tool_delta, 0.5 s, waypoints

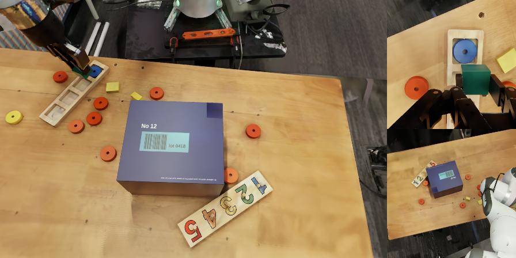R -284 490 419, 15 99 7, 87 -10 -49, 33. Camera 556, 0 89 45, 100 -1 0

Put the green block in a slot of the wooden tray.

R481497512498501500467
